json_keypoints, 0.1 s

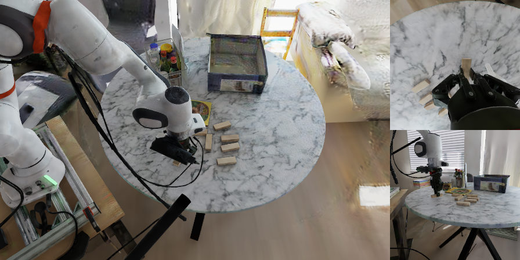R 431 -268 44, -1 2 -100, -42 91 2, 25. Camera 131 -729 942, 38 47 -80, 78 -63 0
{"arm": {"points": [431.7, -269.5, 163.8, 440.2, -287.8, 43.5, 421.3, -247.4, 44.2]}}

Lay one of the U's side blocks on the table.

{"arm": {"points": [423.0, -271.2, 153.9, 428.5, -285.7, 33.8, 417.1, -255.4, 34.0]}}
